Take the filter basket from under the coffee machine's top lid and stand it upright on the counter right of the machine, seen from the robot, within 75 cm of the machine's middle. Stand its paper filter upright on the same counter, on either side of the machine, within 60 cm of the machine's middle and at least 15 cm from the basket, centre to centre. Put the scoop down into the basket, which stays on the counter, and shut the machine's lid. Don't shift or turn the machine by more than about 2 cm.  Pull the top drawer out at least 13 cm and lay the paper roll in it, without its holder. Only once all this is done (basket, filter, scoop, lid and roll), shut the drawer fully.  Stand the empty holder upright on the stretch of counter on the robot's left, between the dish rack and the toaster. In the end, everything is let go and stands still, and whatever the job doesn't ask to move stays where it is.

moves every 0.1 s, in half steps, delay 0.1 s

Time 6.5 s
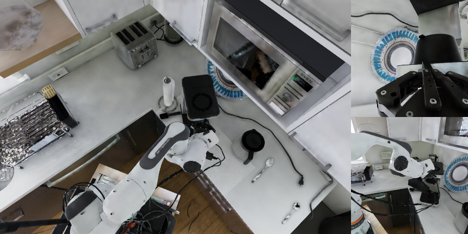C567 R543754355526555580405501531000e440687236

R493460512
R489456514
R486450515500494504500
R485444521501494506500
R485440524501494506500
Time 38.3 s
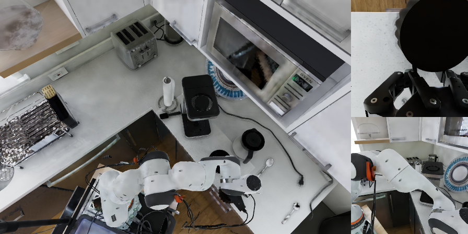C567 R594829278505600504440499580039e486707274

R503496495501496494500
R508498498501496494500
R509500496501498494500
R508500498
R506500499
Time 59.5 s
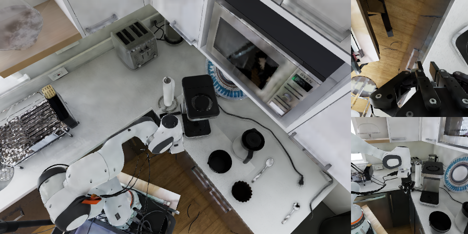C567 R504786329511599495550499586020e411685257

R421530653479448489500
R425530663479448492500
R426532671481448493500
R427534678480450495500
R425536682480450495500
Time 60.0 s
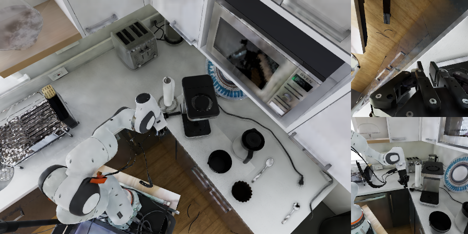C567 R486791354525596488519507598020e417684264

R424536683479450496500
R423538681476452497500
R425540677475454499500
R454552653477462500500
R482566628478470501500
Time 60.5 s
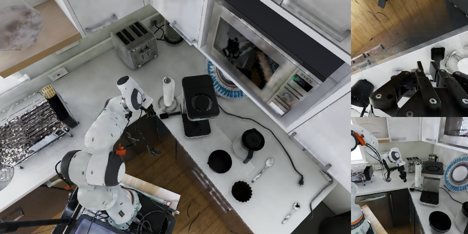C567 R469797384537592488487518598020e434686282

R523586592483478501500
R550598567484484499500
R561594545487488499500
R559584537488490500500
R539556532493494500500
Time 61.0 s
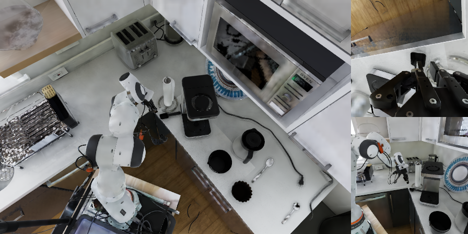C567 R472811396540591486473526593020e448695298

R524530529
R513510525
R511500521
R511500516
R512502515
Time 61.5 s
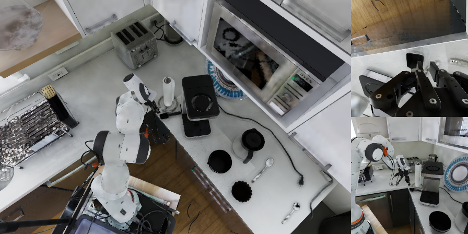C567 R475816398540591486472527592020e452698302

R513504510
R509504508
R505504503
hold
hold
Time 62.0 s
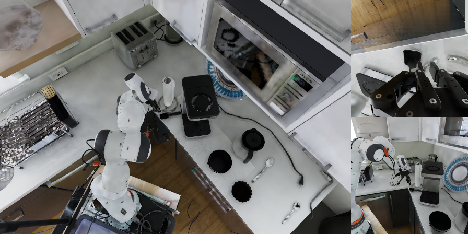C567 R476817400540590486471527592020e452699304

R499496497
R499496497
R499496497
R500498496
R500498496
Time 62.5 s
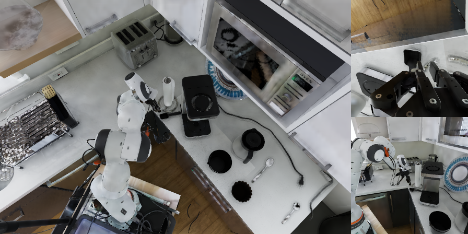C567 R476817400540590485471528592020e453700304

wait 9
R509516494500498500500
R516534489500496500500
R525552487502494501500
R530566490503492502500
R524562496503492502500
R518554502504494505500
R509544508504496505500
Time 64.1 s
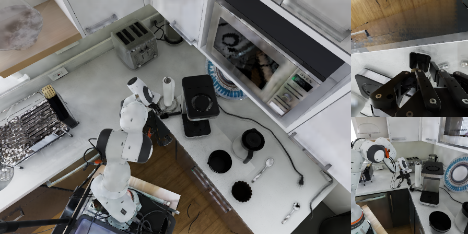C567 R481823396542589485469530590020e454700304

R504536512505498503500
R500530514505498503500
R499528513
R498524515505500503480
R498522515505500503480
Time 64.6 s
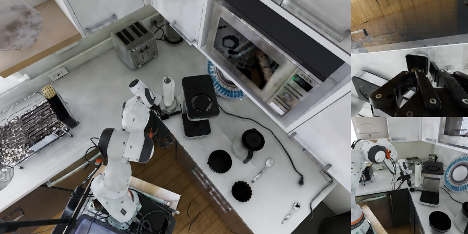C567 R482826395542589485468530590019e455701305

R498520515505500503482
R497518512505500503492
R498514511
R498514511
R497514508
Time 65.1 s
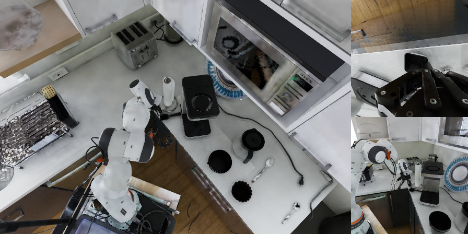C567 R482827396542590486468529590001e455701305

R497514508
R497514508
R497514508
R497514508
R497514508
R497514508
R497514508
R497514508
R497514508
R497514508
R497514508
R497514508
R483490504
R469466500
R452436489
R438408475500500504499
R447394422499502509499
R467392368495502511499
R493398322494504513499
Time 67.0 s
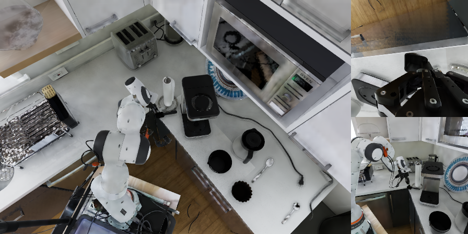C567 R474819396537592488467525591001e450697300

R511404297496504514499
R533412292498504511499
R547414296499504509499
R569418305501506506499
R584420319502506504499
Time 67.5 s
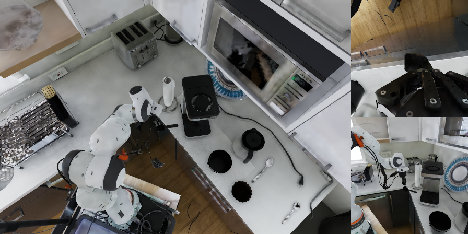C567 R479805366526595484468524592001e431685277

R592424329504508505499
R595428336504508505499
R594432342502508508499
R591434347501508510499
R588436362501510517499
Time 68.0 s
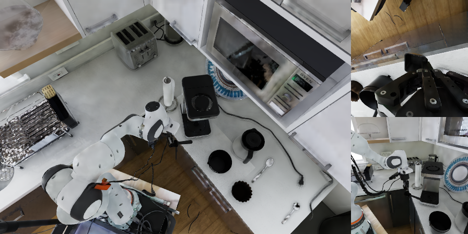C567 R501793337523596484474522594001e418683260

R589438376501510524499
R594444406503512537499
R602446431504512547499
R614452465506512563499
R627462492507514575499
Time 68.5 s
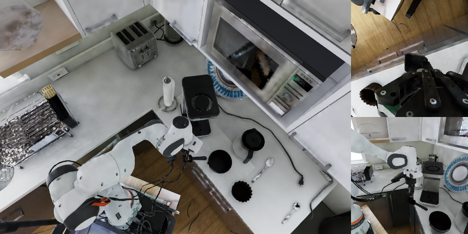C567 R521783314508599485480516597001e422684258

R637472515509514584499
R640480528509512584499
R616486537508508564499
R614496548510504544499
R599500550510500532499
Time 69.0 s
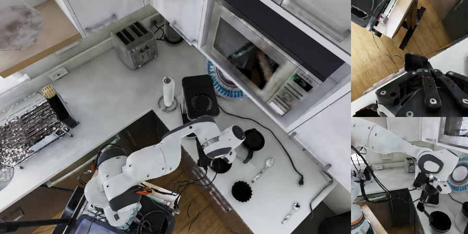C567 R541783310465593490487506599001e456689272

R569534541509498524499
R555566532507498519499
R547586527506496513499
R542594526507496511499
R538574526507498507499
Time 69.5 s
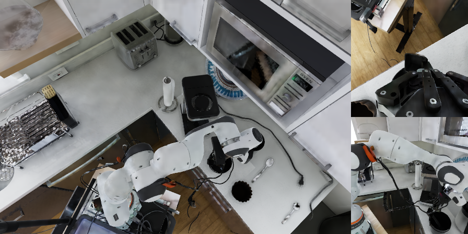C567 R554795313456589491487504599001e476700280

R531552526508498505499
R523530524510498504499
R518514523510498504499
R512504522510498504498
R507502519510498504498
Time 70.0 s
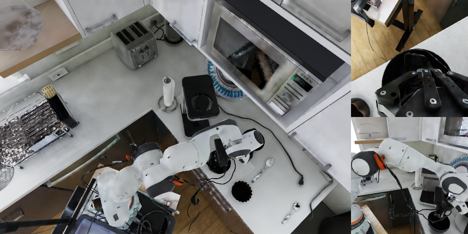C567 R559805314455589490487504599001e483707282

R504500519508498505499
R503500518508498505499
R500500519508498505498
R498500518508498505499
R498500515507498504498
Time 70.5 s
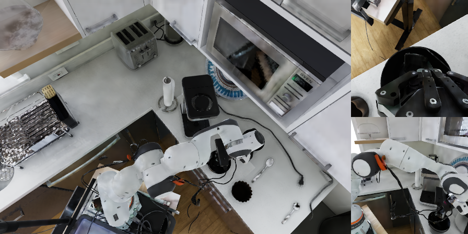C567 R560806315455589491487503599001e484707283

R495498511504498505499
R495498508
R494498506
R492500505
R493500503
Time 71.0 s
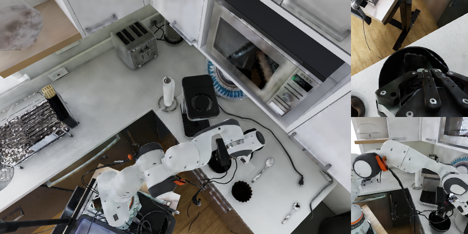C567 R560806316454589493486501599001e485708283

R493500503
R493500503
R493500503501500503514
R493500503502500501508
R493498503502500501507
R496494500
